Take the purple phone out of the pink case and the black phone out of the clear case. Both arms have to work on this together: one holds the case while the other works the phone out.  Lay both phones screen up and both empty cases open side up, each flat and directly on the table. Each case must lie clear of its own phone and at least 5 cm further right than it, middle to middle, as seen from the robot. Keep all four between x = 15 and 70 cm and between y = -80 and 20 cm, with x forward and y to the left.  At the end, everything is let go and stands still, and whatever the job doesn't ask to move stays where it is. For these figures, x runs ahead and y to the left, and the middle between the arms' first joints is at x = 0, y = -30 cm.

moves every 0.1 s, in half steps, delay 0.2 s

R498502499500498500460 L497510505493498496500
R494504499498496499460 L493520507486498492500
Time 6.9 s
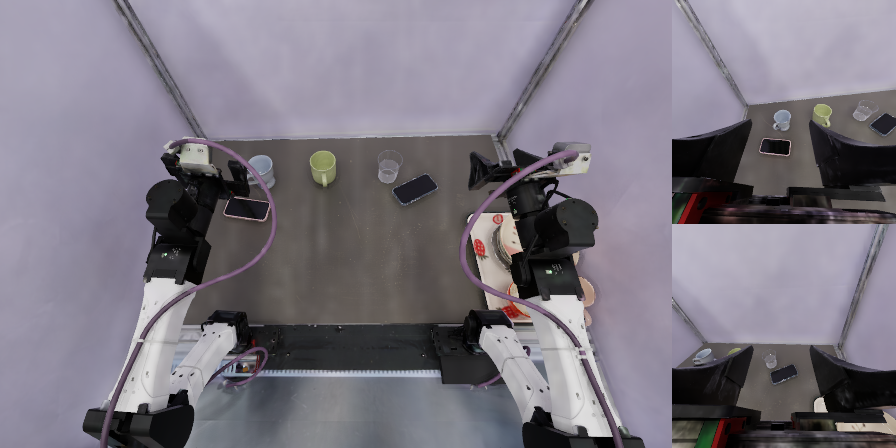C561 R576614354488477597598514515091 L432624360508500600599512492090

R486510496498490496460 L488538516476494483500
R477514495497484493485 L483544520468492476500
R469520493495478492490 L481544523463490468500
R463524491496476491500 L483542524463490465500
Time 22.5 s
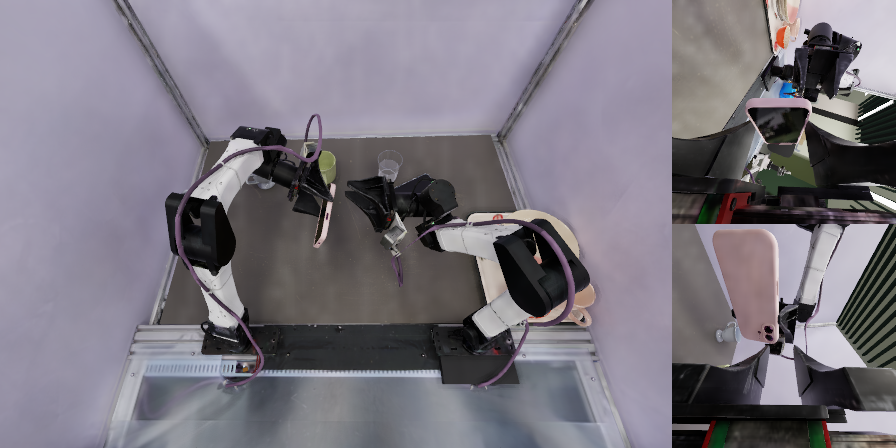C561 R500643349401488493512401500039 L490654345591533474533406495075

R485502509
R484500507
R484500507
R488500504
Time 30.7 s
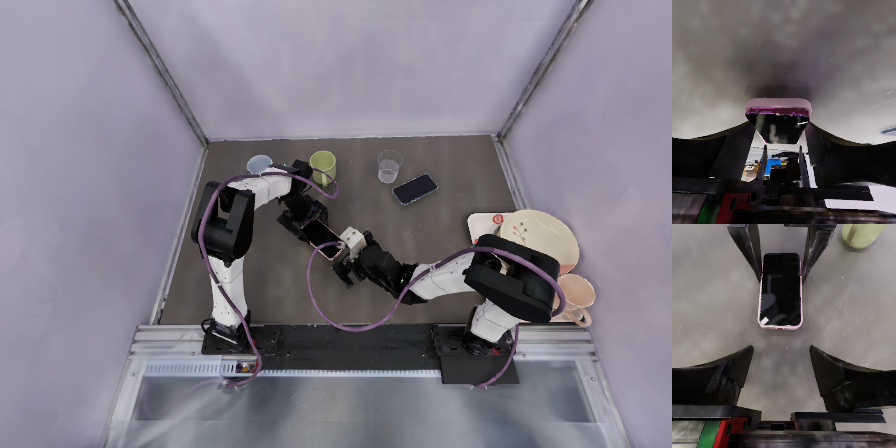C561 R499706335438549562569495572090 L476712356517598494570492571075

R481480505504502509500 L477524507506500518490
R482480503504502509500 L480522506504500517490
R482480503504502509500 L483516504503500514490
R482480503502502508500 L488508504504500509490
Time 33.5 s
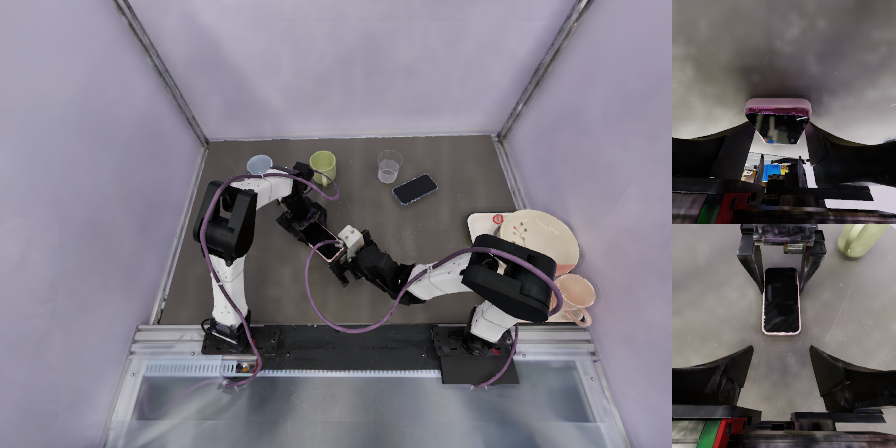C561 R496703335437545564570497571090 L474715357513599495570494571075

L498496499502502504513
L495498497
L493498496
L493498496500502504500
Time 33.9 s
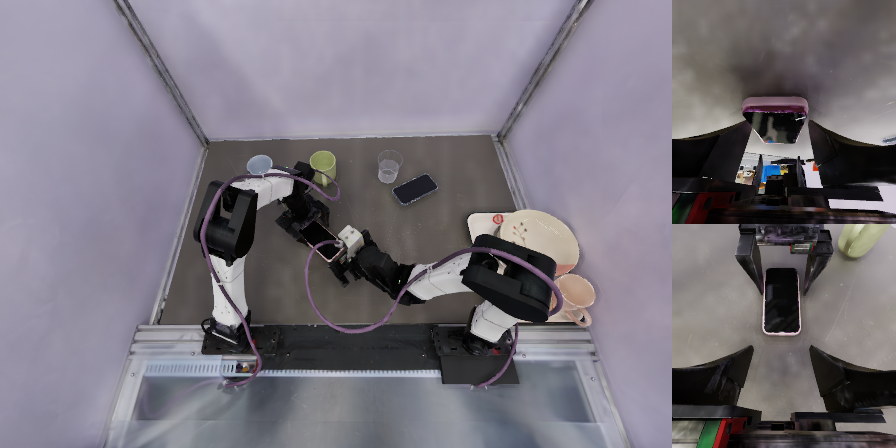C561 R496703335437545564570497571090 L475715357513599497570493571087

R495508509 L489496498503502507500
R485514517498498499500 L486494500505502508500
R475520529 L480490506508500510500
R463516541501496503500 L474488512512498512500
R455500545504494509500 L470486514513498513500
R455488545505496510500 L466482517515498514500
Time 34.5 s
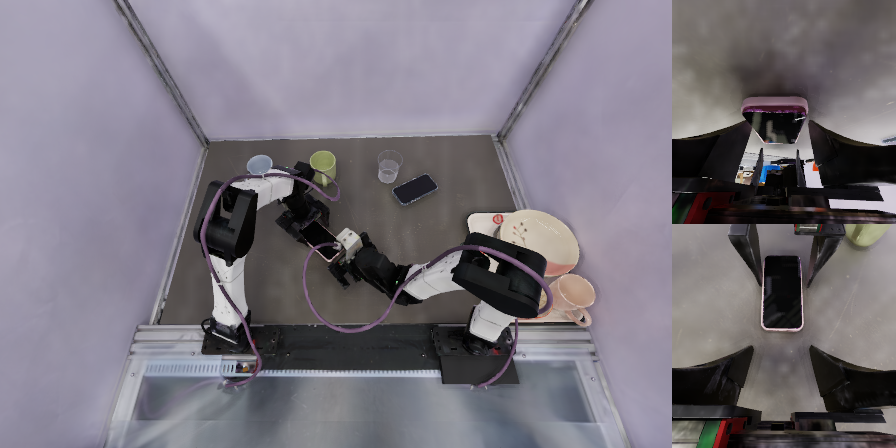C561 R496708335439549562569496572090 L475715357512599497570494571088

R458482538505496510500 L467480519515498514500
R461482532505496510500 L469478521516498512500
R464486527504496509500 L473478521517498511500
R472486527505498508500 L476476520516498508500
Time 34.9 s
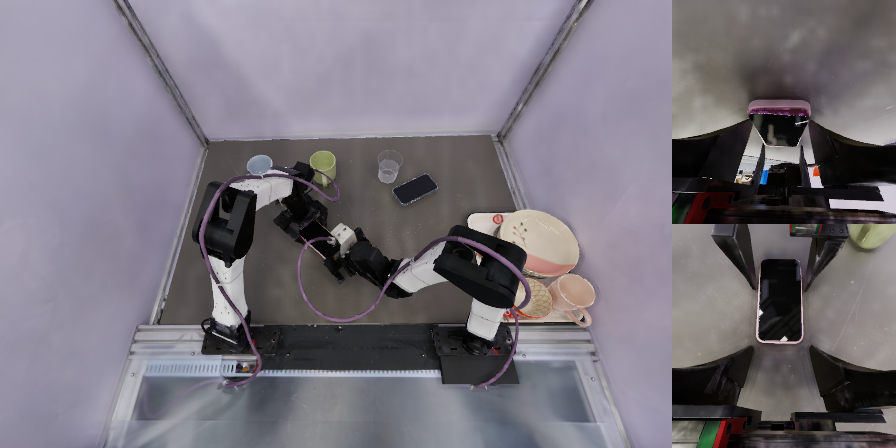C561 R493710340438548562569496572090 L473715358508600499570495571088

R472486527503498507500 L477474521515496507500
R473488528503500507500 L477472521516496505500
R475490529503500507500 L480472521516496505500
R480490525501500506500 L484472518514498504500
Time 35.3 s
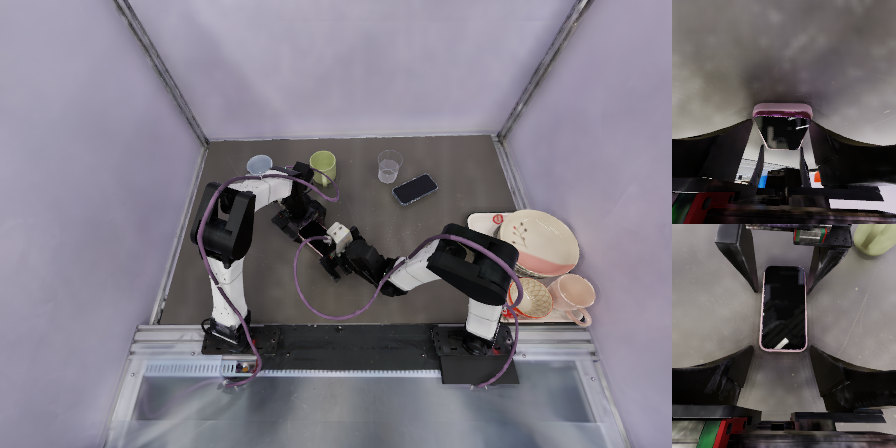C561 R490711341437547561568496573090 L471715358504600501570496572088

R485490521 L487472518512498503500
R487490518 L488474516511498502500
R488490516 L491474515511498502500
R488490516 L491474515509498501500
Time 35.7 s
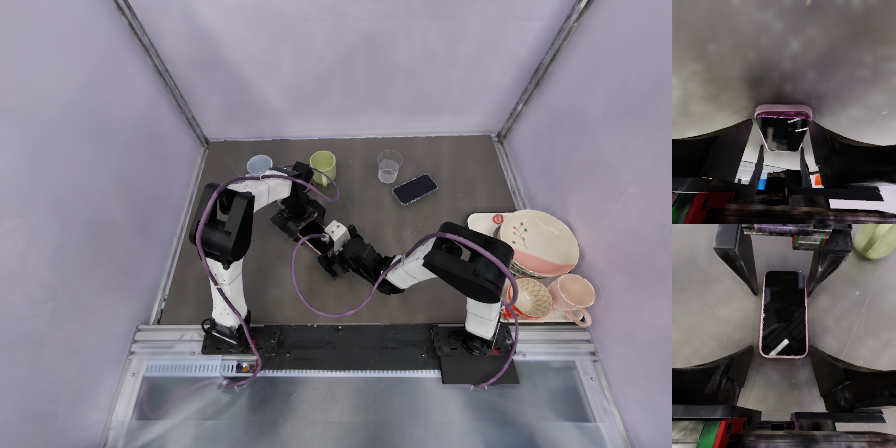C561 R488711343437547561568497573090 L470715359503600503570496572088

R492490514 L492476514509498501500
R495494509 L494482510507498500500
L494492506
L496500502
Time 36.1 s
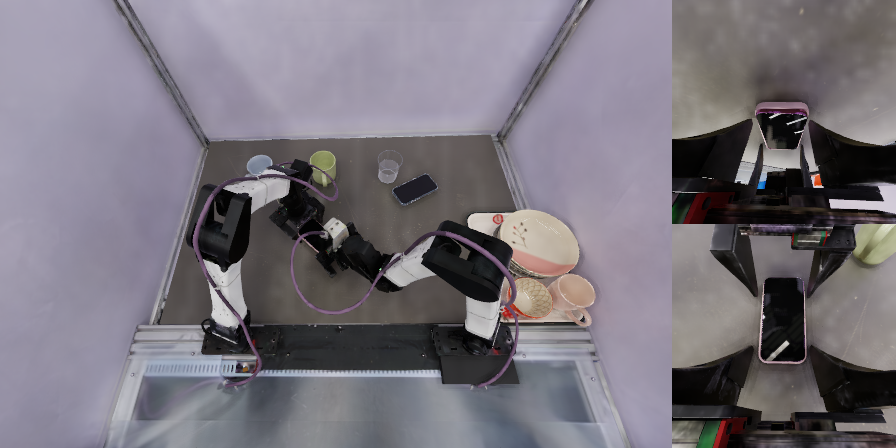C561 R487709345436546562568498573090 L469712360502600507569493572088

L498504499
L499506497
L501506498
L499506497
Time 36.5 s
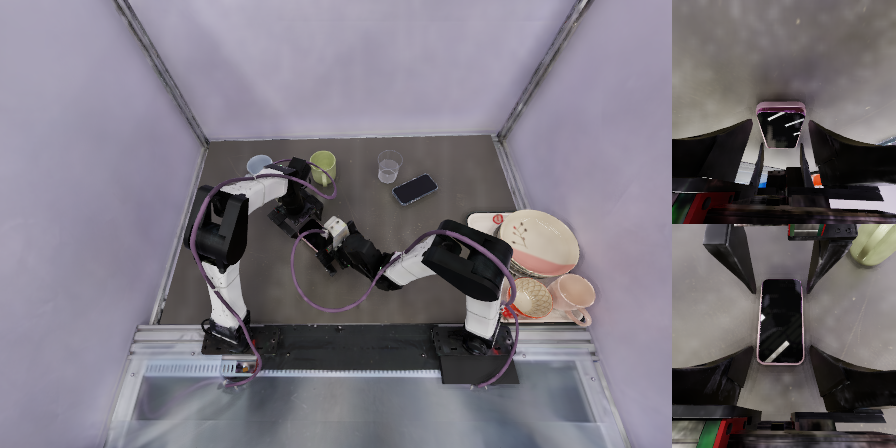C561 R487709345436545562569498573090 L469711361502600509569492572088

L501504498
L501504498
L501504498
hold
L501504498
hold
L501504498
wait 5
L501504498
L501504498
L501504498
L501504498
L501504498
L501504498
hold
hold
hold
hold
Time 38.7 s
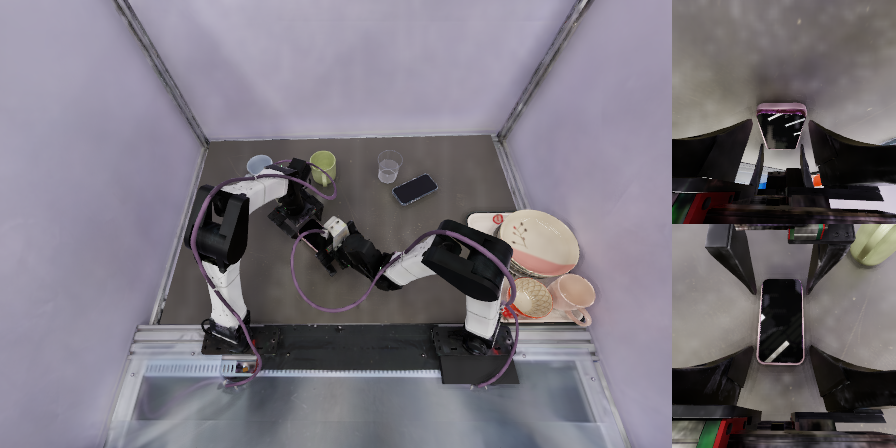C561 R487709345436545562568498573090 L469712361502600508569492572088

R500500500502500501476 L500500500498500499468
R500500500502500501476 L500500500498500499468
R500500500502500501482 L500500500498500499476
R500500500500500500492 L500500500500500500486
R500500500500500500492 L500500500500500500486
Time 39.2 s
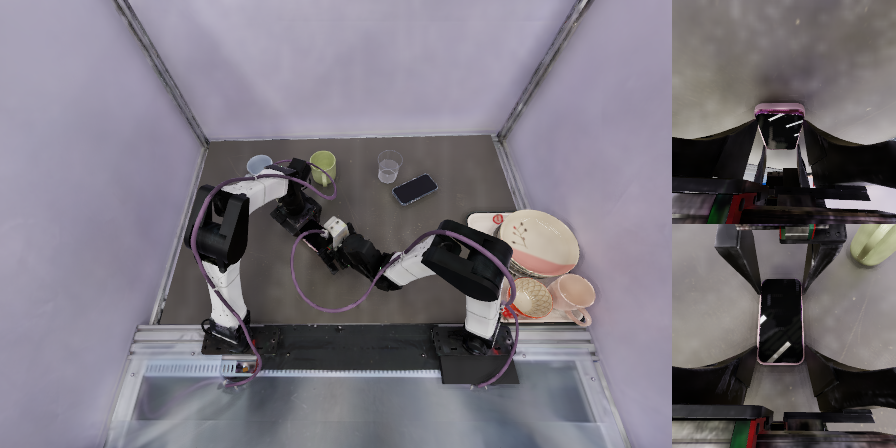C561 R487709345436546562569497573075 L469712361503600509569492572071

R500498500500500500492 L500500500500500500486
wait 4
R500504500 L500496500
R500508500 L500492500
R500508500 L500484500
R500506500 L500476500
R500506500 L500466500
R500506500 L500460500
R500506500 L500454500
R503508499 L502450501
R504508500 L502452504
R504508500 L505450503
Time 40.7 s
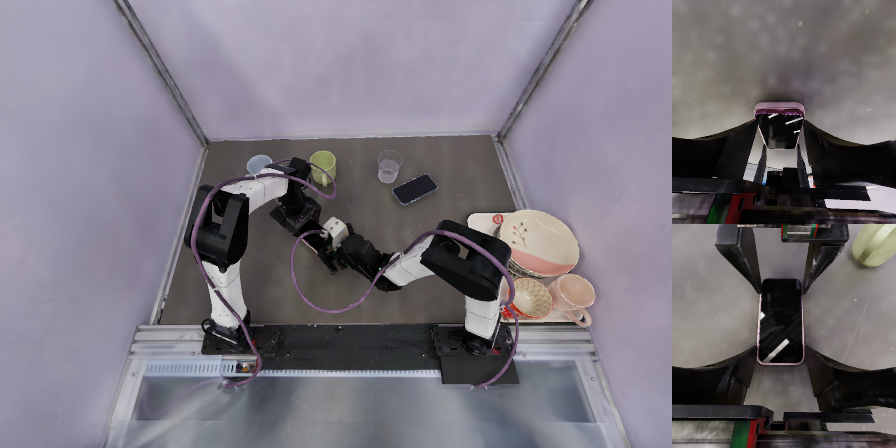C561 R486709345435545562568498573075 L468711361501600508569494572071

R506508499 L505448503
R507508500 L505446503
R507506500 L505450503505500496490
R506506499 L506454506505502496490
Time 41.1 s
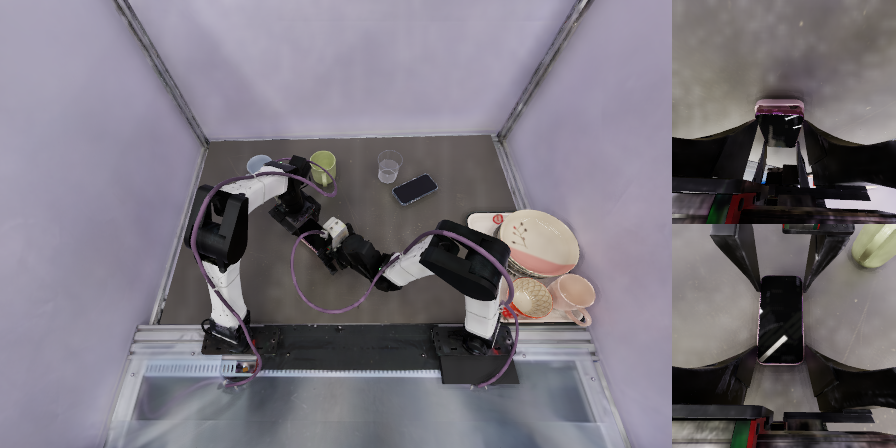C561 R486709345435544562568498573075 L468709361500600507569495572071

R506506499 L506456506505502496490
R506506499 L506456506506502494490
R506506499 L506458506506502494490
R506506499 L506460509508502495490
